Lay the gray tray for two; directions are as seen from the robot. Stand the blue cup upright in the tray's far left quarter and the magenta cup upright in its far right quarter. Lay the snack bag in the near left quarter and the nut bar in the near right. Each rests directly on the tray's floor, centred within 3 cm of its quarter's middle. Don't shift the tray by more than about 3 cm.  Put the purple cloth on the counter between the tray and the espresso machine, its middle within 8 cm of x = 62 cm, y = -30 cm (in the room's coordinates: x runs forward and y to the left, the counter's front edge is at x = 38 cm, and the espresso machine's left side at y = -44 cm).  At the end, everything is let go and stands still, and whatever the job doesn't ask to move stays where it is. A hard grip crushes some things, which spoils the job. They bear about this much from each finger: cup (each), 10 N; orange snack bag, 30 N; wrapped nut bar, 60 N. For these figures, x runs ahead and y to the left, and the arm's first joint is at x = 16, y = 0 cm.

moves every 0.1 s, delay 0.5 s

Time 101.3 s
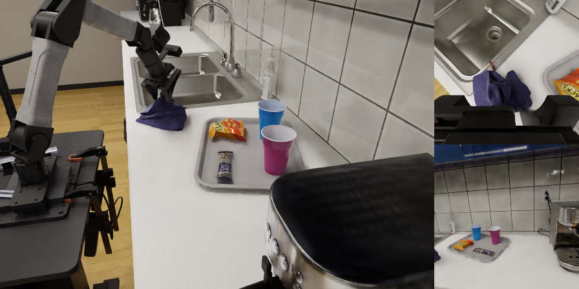C530 R456608518527587542585500447059

R493507494498500503476
R493507494498500503476
R494500494498500503490
R494492494498500503490
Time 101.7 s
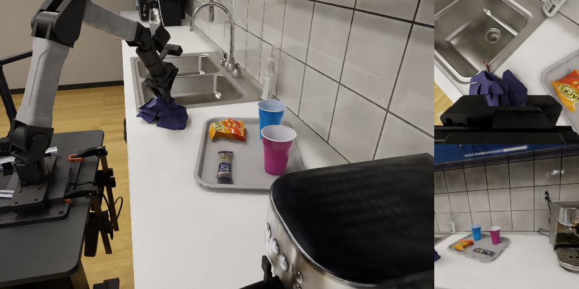C530 R457608518529586542584498446024

R494473494498500503490
R494455494498500503490
R495443496499500503490
R498435499
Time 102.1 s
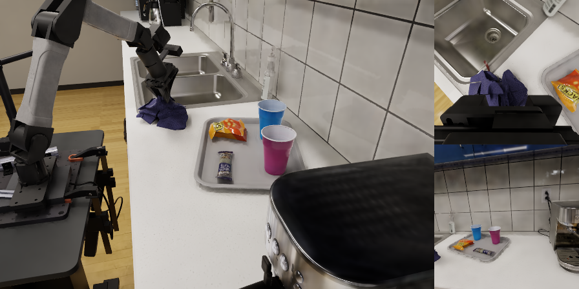C530 R457608518529586542584498446024

R500441502503500499490
R501451502504500498490
R501465500503501498490
R501473501503501498490
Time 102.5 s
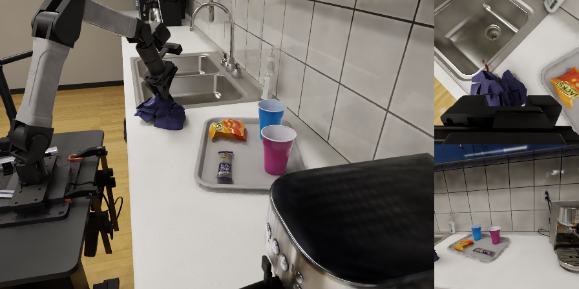C530 R456605517526589538584498447024

R503474504505501497490
R505472507507501496490
R506470509508501495490
R507469509508501495490
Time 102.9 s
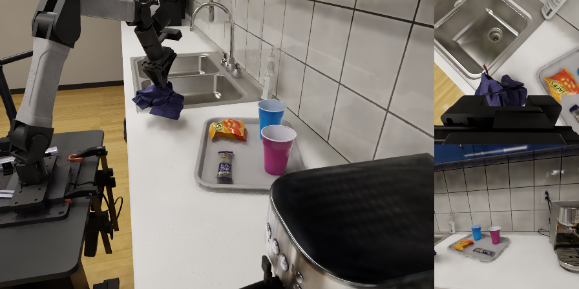C530 R455594516524590537585499447024

R506471509508501495490
R505475506507501496490
R503482503505500497490
R502484502504500497490
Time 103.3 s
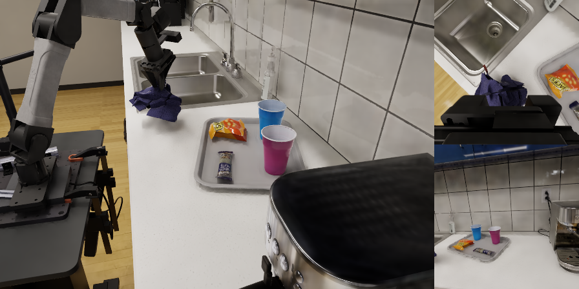C530 R454595515522592534585499447024

R502486502504500497490
R502489502503500498490
R502495502
R502500502
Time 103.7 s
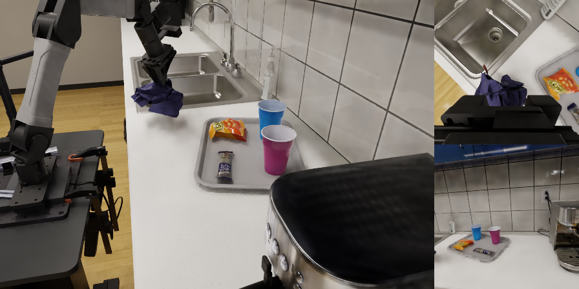C530 R455592516524590537585499447023

R502503501
R502503501
R502503501
R501503501
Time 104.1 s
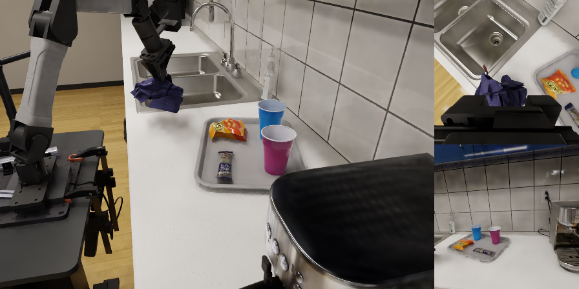C530 R455587517525588539585499447023

R501503501
R500503501
R500503500
R500503500
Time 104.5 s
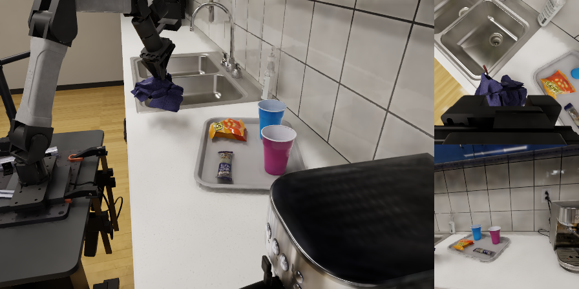C530 R455587517526588540585499447023

R500503500
R500503493499501500490
R501503486499503500490
R502503465499506500490
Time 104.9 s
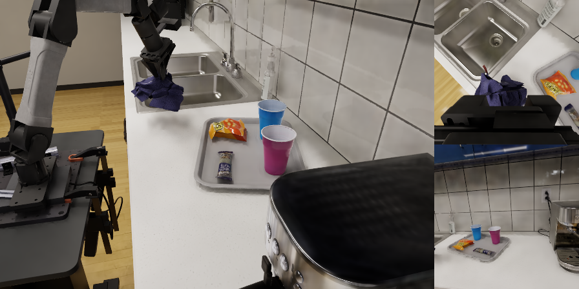C530 R456587517526588540585499447023

R503501446499510500490
R508494426500514499490
R513489420502517498490
R514490417502518497490
R514494418501518497490
R514499418500518498490
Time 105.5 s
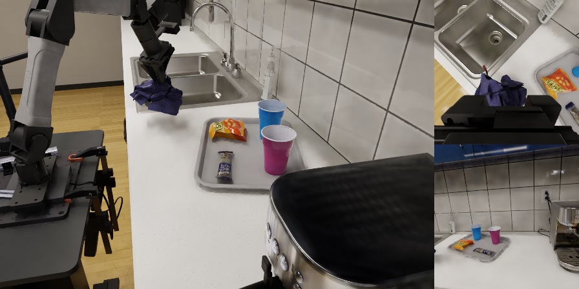C530 R454590512525589538584499446023

R515502418499517499490
R517503417499517499490
R518503418499516500490
R520502421499515500490
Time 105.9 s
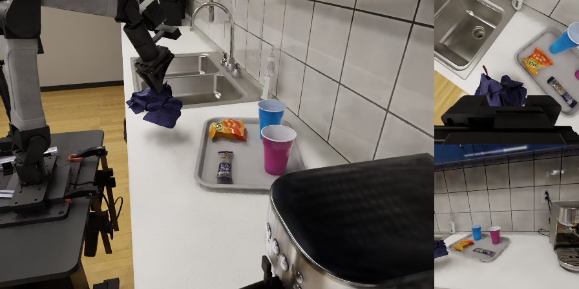C530 R458587486533588534573500431023

R521502423499515501490
R522504424498514502490
R523504425498514502490
R528503427499513502490
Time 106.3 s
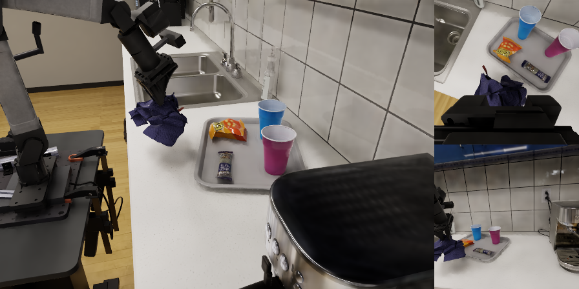C530 R465586458542587525553499415023

R533502429499513502490
R537503431500512503490
R538504433500512503490
R539504434500511504490
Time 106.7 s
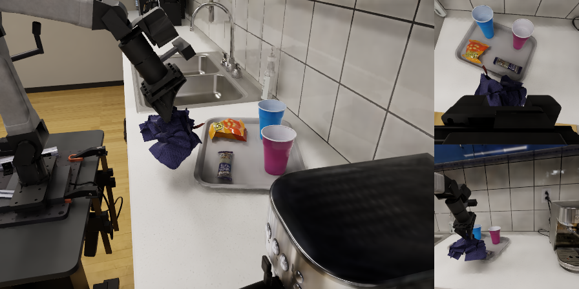C530 R474585431548587514531498405023

R537506435501511505490
R535507438501511506490
R532510441502511507490
R525523450503510508490
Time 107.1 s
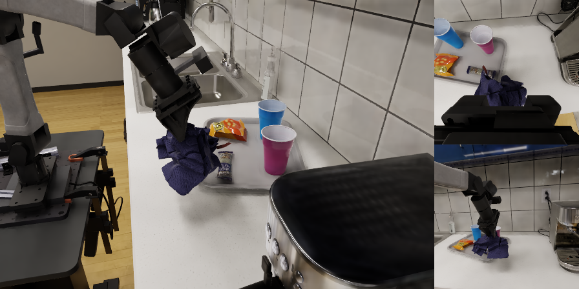C530 R487583405551586503511497401023

R518535457503509508490
R504550474504506510490
R496557487504504510490
R494549496503503508490
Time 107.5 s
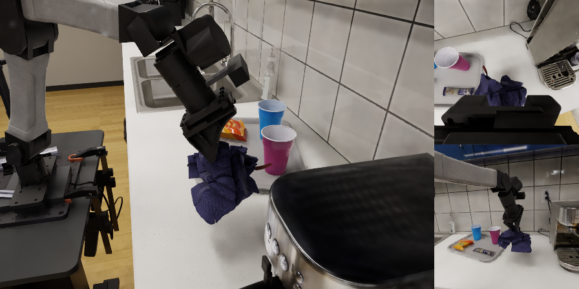C530 R505581382554584494495496400023

R495541499502502505490
R498530498501502504490
R498523497501502503490
R498518498501502503490
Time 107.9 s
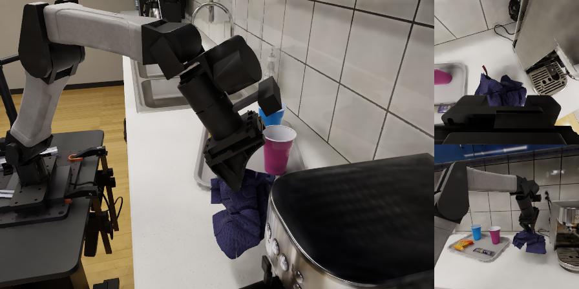C530 R513588368552584490487496401023

R497519498501501504490
R495519499502501505490
R494519499502501505490
R494518499502501505490
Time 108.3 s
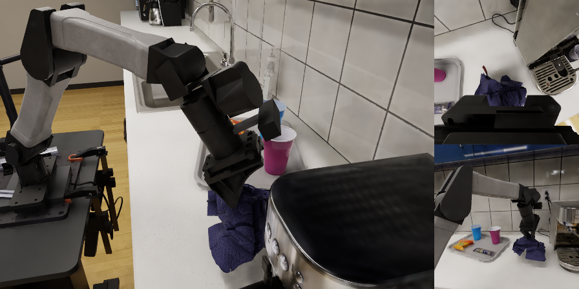C530 R512595368550586490487497401023

R495514499501501504490
R496508499
R497503499
R498500499
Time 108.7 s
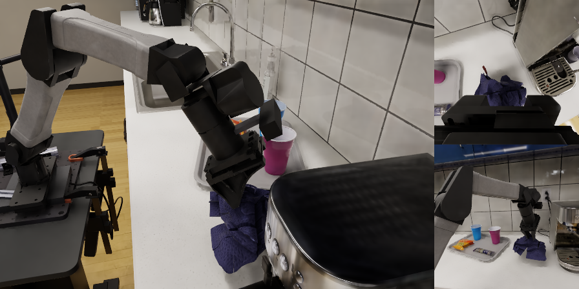C530 R513595368551586490486497401022

R498500499
R498500499
hold
hold
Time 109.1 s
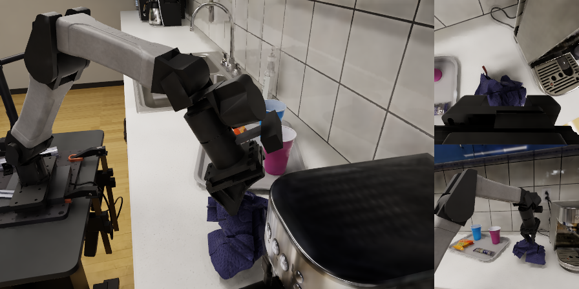C530 R513599368548587491486498401022

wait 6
R500498500500500500540
R500498500500500500540
R500498500500500500540
R500498500500500500527
R500498500500500500508
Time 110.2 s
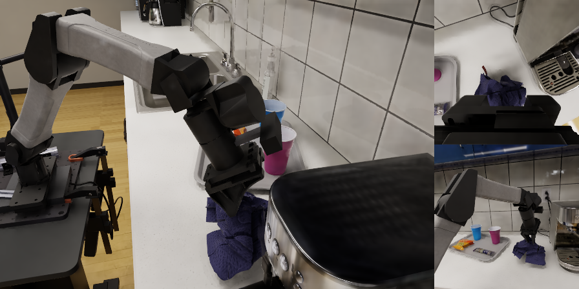C530 R512600368547588491486498401022

R500498501500500500506
hold
hold
hold
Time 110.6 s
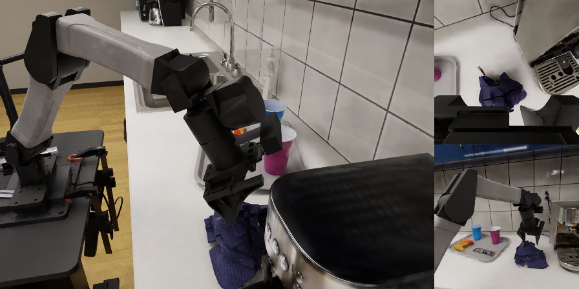C530 R512600367547588491486498401067

R498493501
R496487501
R491471502
R487453502
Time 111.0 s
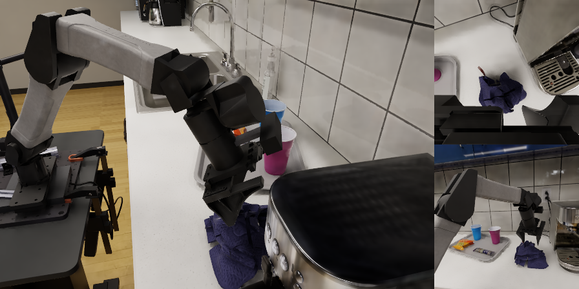C530 R512600367547588491486498401074

R479436503499500497500
R471424504499500496500
R459423507499500496500
R453428509498499496500
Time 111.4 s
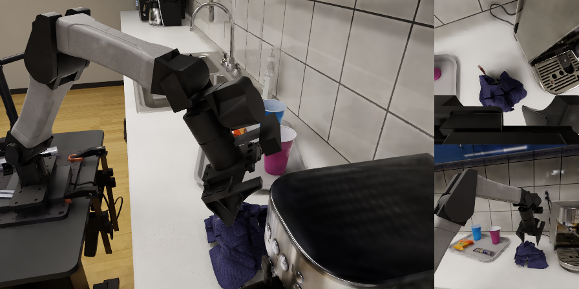C530 R511600368546589492486498401074

R453444511
R457460512
R467479511501497503500
R475491509502497504500
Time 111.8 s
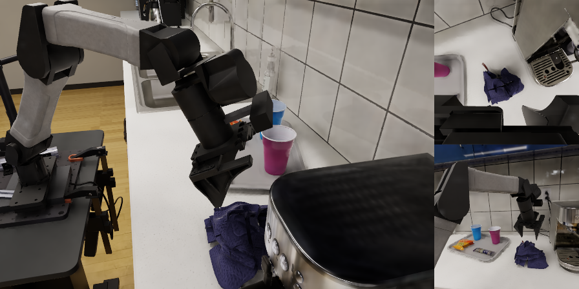C530 R505587368545589491484498401074

R483498507502496503500
R489497506501496501500
R492496505501496500500
R494493505500496499500
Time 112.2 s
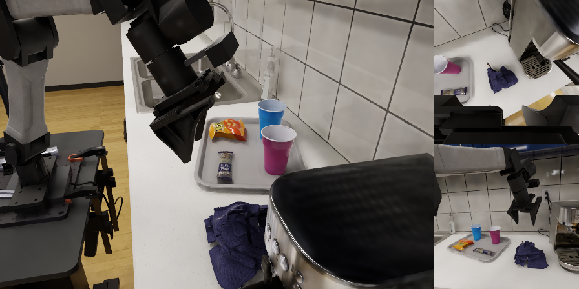C530 R494567369550586488482496402074

R495493505500496498500
R496492505500496498500
R497493505500497498500
R499495504
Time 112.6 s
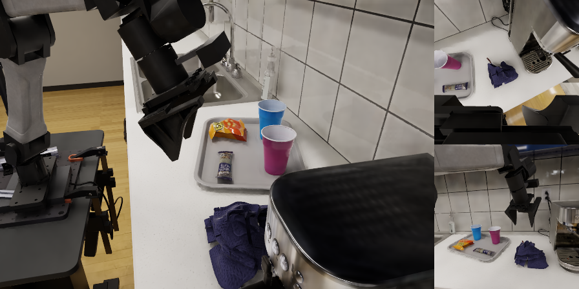C530 R490568370546588489482497402074

R500498502
R500501501
R501502501
R501502500
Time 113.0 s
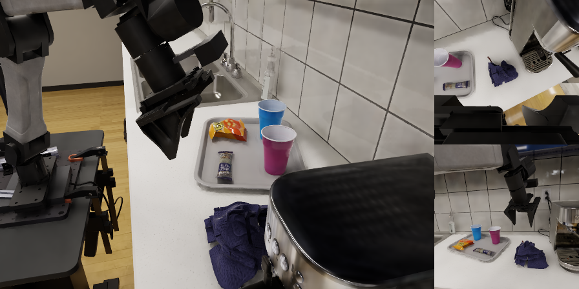C530 R489567371546588489483497401074

R500502500
R500502500
R500502500
hold
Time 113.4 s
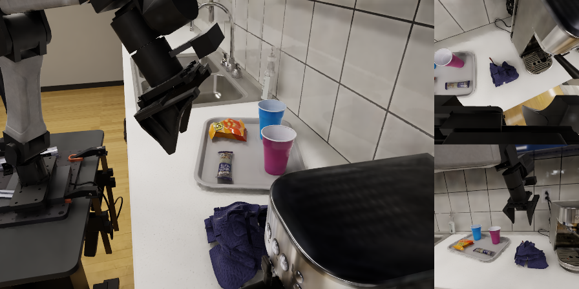C530 R488565371548587490485497401074

hold
hold
hold
hold
hold
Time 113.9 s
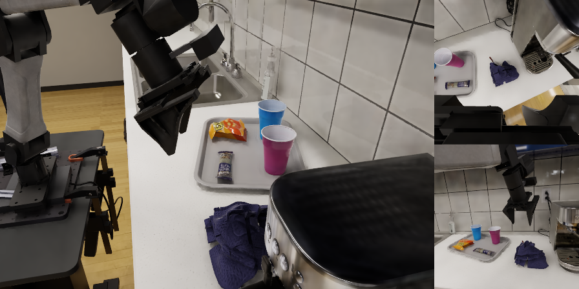C530 R488566372547588490485497401074

hold
hold
hold
hold
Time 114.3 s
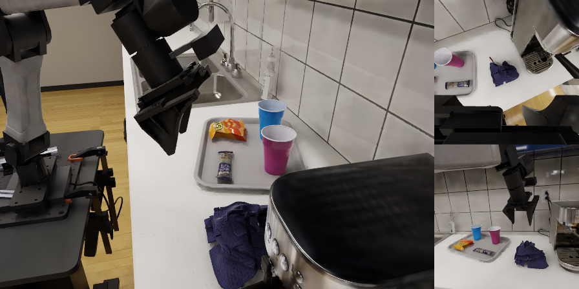C530 R488566372547588490485497401074

hold
hold
hold
hold
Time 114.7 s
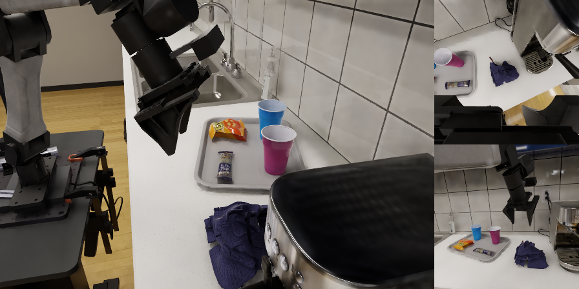C530 R488566372547588490485497401074

done
